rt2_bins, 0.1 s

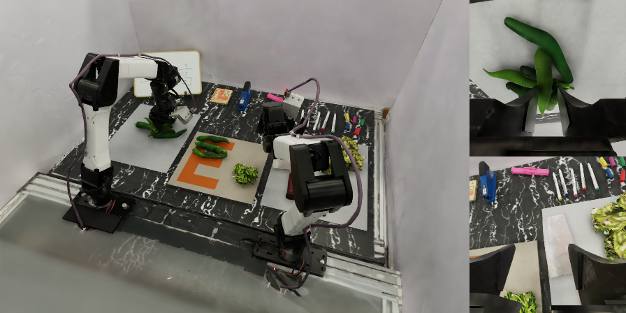R 360 -195 142, 93 -5 -37, -11 -98 -14, 88. L 363 271 47, -3 -6 -100, -100 8 2, 29. Camera -427 -285 829, 66 21 -72, 30 -95 -1

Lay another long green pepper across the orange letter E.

0 128 128 128 128 128 128 0 127 128 126 128 130 129 171
